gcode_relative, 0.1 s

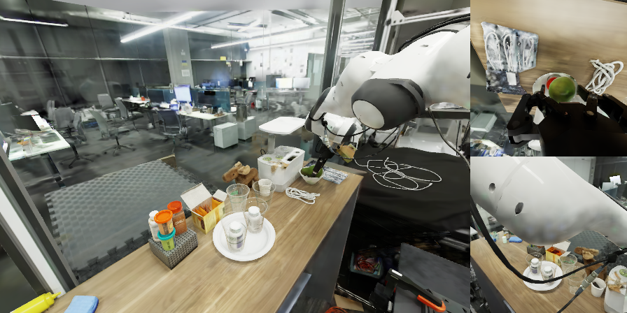R 570 -494 67, 29 0 -96, -12 99 -3, 75. Camera 267 383 541, 64 -66 -40, -73 -68 -5

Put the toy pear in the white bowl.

G91 G1 X-2.0 Y0.3 Z7.0 A0.0 B0.0 C0.0 S75.9
